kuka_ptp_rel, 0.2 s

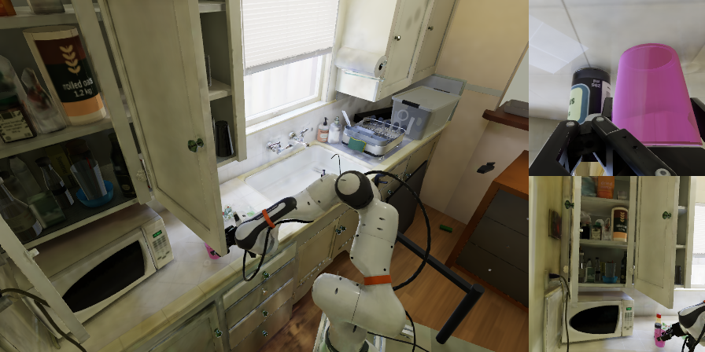R joints 87 -49 -109 -143 10 195 -71, 592 -155 61, 74 23 -64, -29 96 0, 72. Camera 57 515 1028, 33 -74 -58, -91 -41 0

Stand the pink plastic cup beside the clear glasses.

PTP_REL {A1 0.13, A2 -0.10, A3 -0.01, A4 0.04, A5 0.10, A6 0.13, A7 -0.08}
GRIP(49.8)
